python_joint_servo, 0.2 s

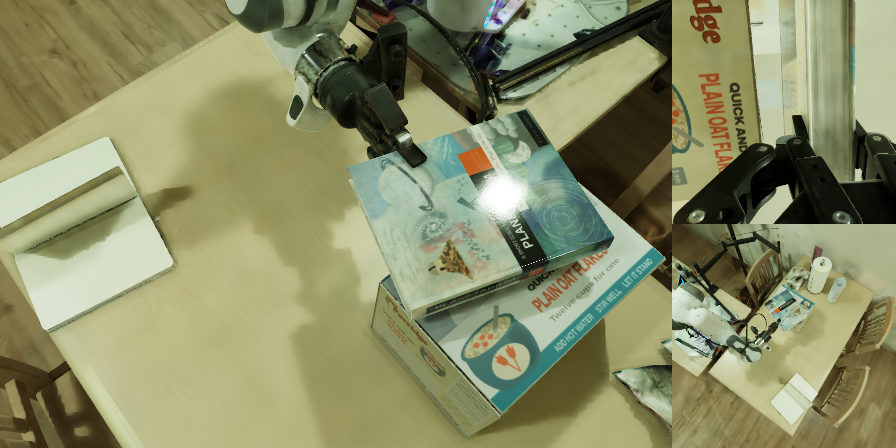R joints -13 17 16 -141 100 94 -66, 463 285 231, 15 98 9, 2 -9 100, 30. Camera 791 509 833, -30 -34 -89, -75 66 0
arm.servo_j([-0.231, 0.300, 0.283, -2.463, 1.749, 1.637, -1.154])
arm.gripper.move(0.030)

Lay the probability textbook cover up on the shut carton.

arm.servo_j([-0.195, 0.276, 0.320, -2.457, 1.813, 1.669, -1.164])
arm.gripper.move(0.000)
